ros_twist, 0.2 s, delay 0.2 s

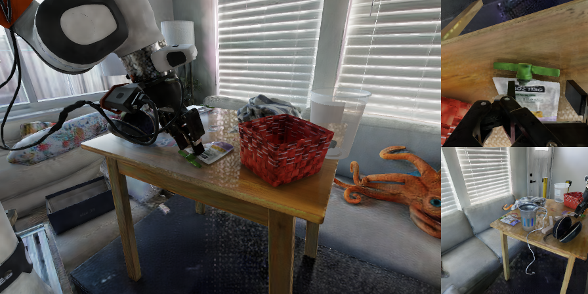R 372 -35 24, 31 -13 -94, 3 99 -13, 60. Camera 102 -429 226, 62 68 -39, 73 -68 -2

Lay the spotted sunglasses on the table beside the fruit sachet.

twist: {linear: {x: -0.004, y: -0.003, z: -0.001}, angular: {x: 0.00, y: 0.00, z: 0.00}}
gripper: {position: 0.060}
